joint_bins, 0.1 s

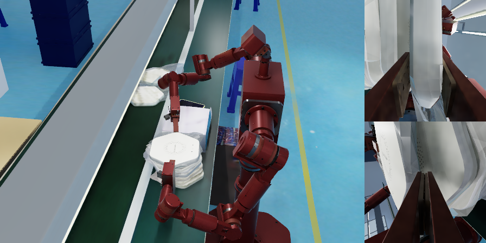R joints -37 71 38 -88 96 70 38, 370 -7 175, -17 83 -54, 11 -53 -84, 0. L joints 64 81 -97 -90 -98 96 -28, 348 243 170, 3 -100 0, 1 0 100, 20. Camera 122 1552 1300, 11 -82 -56, -99 -14 0

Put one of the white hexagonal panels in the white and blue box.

122 125 131 122 130 120 128 0 127 128 128 125 128 126 125 0
